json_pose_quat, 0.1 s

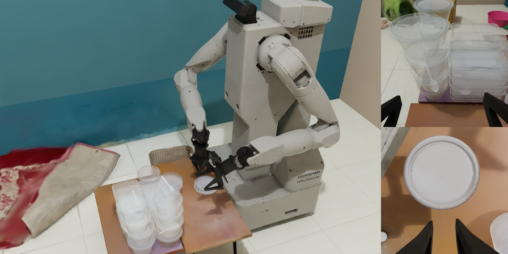R 316 68 101, -2 1 -100, 78 63 -1, 25. L 406 319 263, 93 3 -37, 2 -100 -1, 89. Camera 881 1503 1408, -28 -78 -56, -94 34 0
{"right": {"position": [0.316, 0.068, 0.101], "rotation": [0.009, -0.433, -0.902, -0.001], "gripper": 0.025}, "left": {"position": [0.406, 0.319, 0.263], "rotation": [0.010, -0.826, -0.007, -0.563], "gripper": 0.089}}

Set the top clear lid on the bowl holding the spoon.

{"right": {"position": [0.271, 0.058, 0.084], "rotation": [0.008, -0.421, -0.907, -0.001]}, "left": {"position": [0.407, 0.319, 0.263], "rotation": [0.010, -0.826, -0.007, -0.564]}}
